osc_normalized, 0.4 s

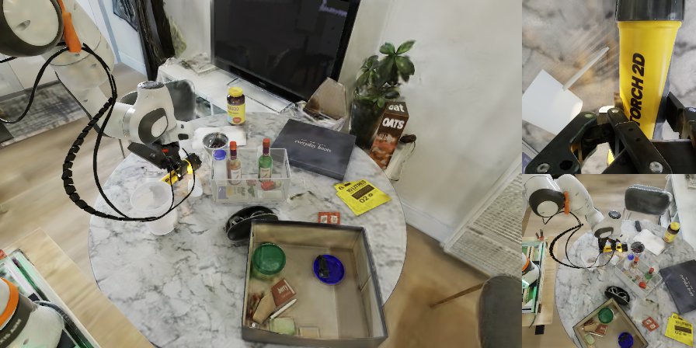R 533 186 33, 0 -1 -100, -3 100 -1, 42. Camera 133 -465 742, 59 41 -70, 59 -81 3

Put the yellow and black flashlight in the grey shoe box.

[-0.031, 0.041, 0.255, 0.000, -0.001, 0.002, 0.96]
